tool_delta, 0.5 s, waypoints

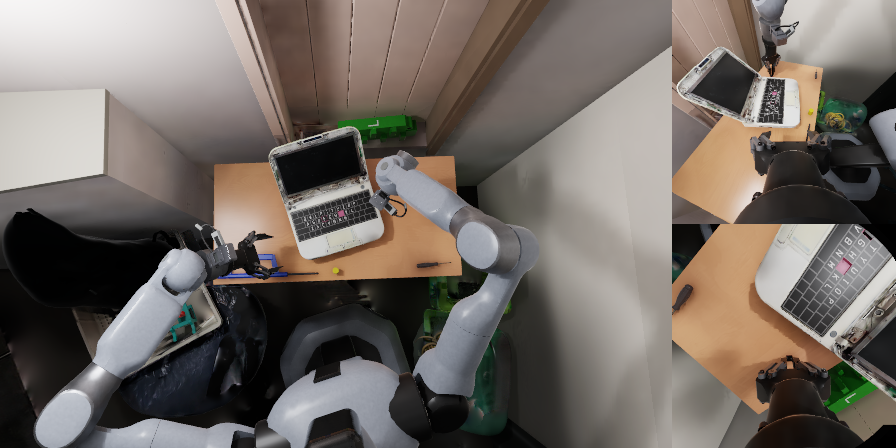R 176 1352 304, 10 99 14, -81 0 58, 14. L -169 1237 93, 62 76 19, 34 -4 -94, 87. Camera 1363, 0 99 14, 100 0 0

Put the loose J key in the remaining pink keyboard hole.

R498498491500500498486 L500500500500500500499
